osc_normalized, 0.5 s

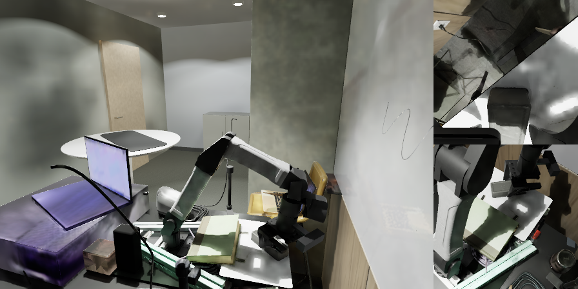R 333 46 77, -13 10 -99, -62 -78 0, 74. Camera 367 -680 585, -27 93 -25, 96 28 0

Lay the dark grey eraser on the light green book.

[-0.003, 0.007, -0.005, -0.007, 0.003, 0.013, -1.00]
